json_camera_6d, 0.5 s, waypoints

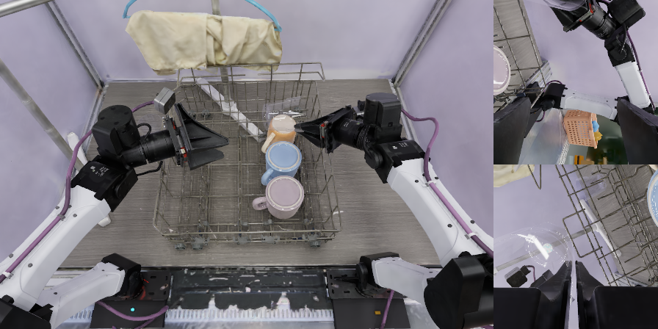R 134 -91 722, -64 -34 69, 19 80 57, 6. L -59 -38 620, 91 -29 29, 20 -31 -93, 81. Camera 856, -1 -50 -87
{"right": {"position": [0.134, -0.091, 0.722], "rotation": [0.747, -0.493, 0.446, 0.189, 0.801, 0.568], "gripper": 0.006}, "left": {"position": [-0.059, -0.038, 0.620], "rotation": [-0.356, -0.907, 0.226, 0.196, -0.309, -0.931], "gripper": 0.081}}

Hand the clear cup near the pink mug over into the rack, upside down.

{"right": {"position": [0.048, -0.093, 0.702], "rotation": [0.546, -0.512, 0.663, -0.039, 0.775, 0.631], "gripper": 0.000}, "left": {"position": [-0.071, -0.074, 0.657], "rotation": [-0.352, -0.844, 0.404, -0.009, -0.429, -0.903], "gripper": 0.089}}
